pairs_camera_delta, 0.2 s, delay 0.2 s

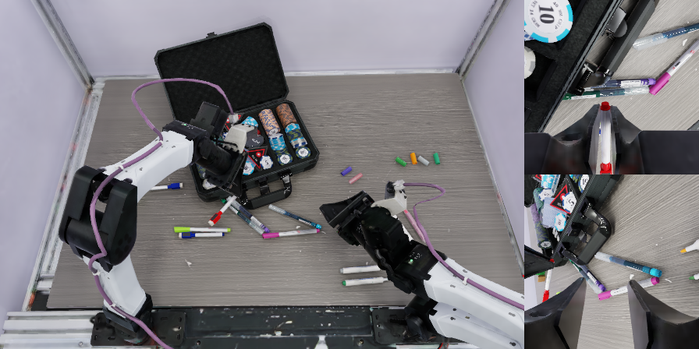R 157 85 921, -30 -49 82, 63 54 56, 41. L -60 37 986, 51 33 79, 75 28 -60, 8. Camera 951, -3 -50 -86

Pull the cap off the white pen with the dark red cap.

R: position x=+0 y=+0 z=+0 rotation rx=+0.1 ry=+0.0 rz=+0.0 grip=+1 | L: position x=+73 y=-15 z=-11 rotation rx=-2.6 ry=+4.4 rz=-11.6 grip=-8
